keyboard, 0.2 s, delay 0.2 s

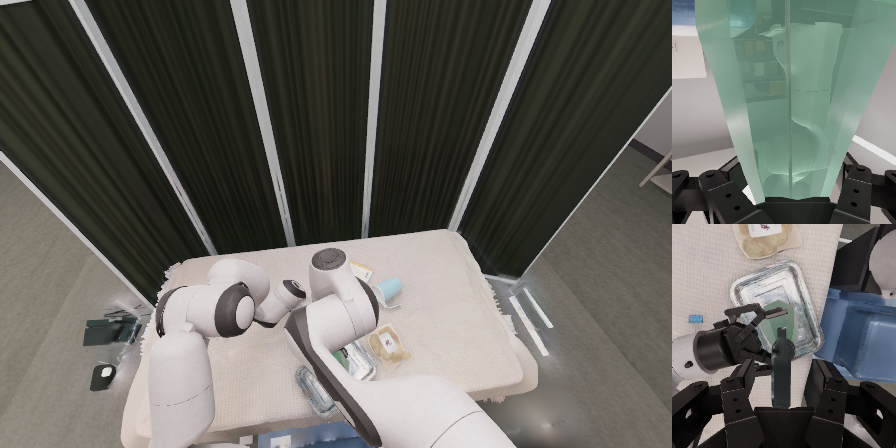R -37 781 316, -2 100 -6, 28 -5 -96, 53. L -36 947 304, 54 -12 -83, 84 0 54, 62. Camera 1107, -3 73 68, 100 4 0

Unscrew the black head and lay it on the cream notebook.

R> f7 L> x40
